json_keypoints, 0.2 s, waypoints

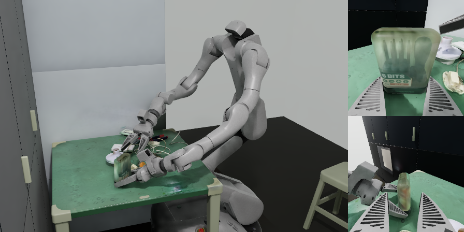R 624 143 127, 64 66 -40, 72 -70 -1, 82. L 680 205 14, 64 -60 -48, -69 -73 0, 113. Camera 955 1693 877, -32 -88 -34, -94 34 0
{"right": {"points": [547.9, 63.7, 175.4, 587.7, 178.4, 127.8, 660.9, 107.0, 126.7]}, "left": {"points": [603.5, 277.6, 72.2, 634.2, 157.2, 14.2, 725.4, 253.6, 14.3]}}

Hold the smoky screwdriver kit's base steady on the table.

{"right": {"points": [549.9, 68.3, 176.3, 587.9, 183.4, 127.4, 663.1, 111.9, 127.5]}, "left": {"points": [603.4, 277.6, 72.2, 637.9, 161.1, 14.2, 721.7, 249.7, 14.3]}}
